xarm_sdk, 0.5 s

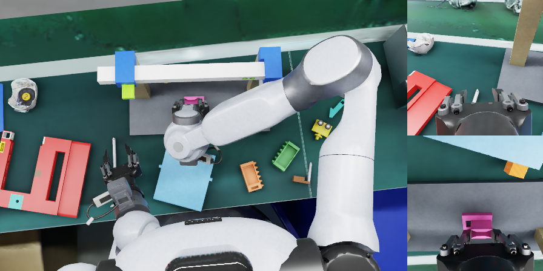R 428 -4 34, 50 -5 -87, 8 100 -1, 35. L 313 202 68, 74 21 -64, 27 -96 0, 49. Camera 120 -3 1273, 17 -2 -99, -11 -99 0
right.set_servo_cartesian([428.3, -3.6, 34.1, -179.5, 30.1, 175.8])
right.set_gripper_position(335)
left.set_servo_cartesian([312.7, 201.6, 68.1, -179.9, -50.1, 15.5])
left.set_gripper_position(459)

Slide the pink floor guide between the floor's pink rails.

right.set_servo_cartesian([427.5, -17.0, 34.1, -179.3, 30.1, 175.8])
right.set_gripper_position(0)
left.set_servo_cartesian([312.8, 201.4, 68.2, -179.8, -50.1, 15.5])
left.set_gripper_position(465)
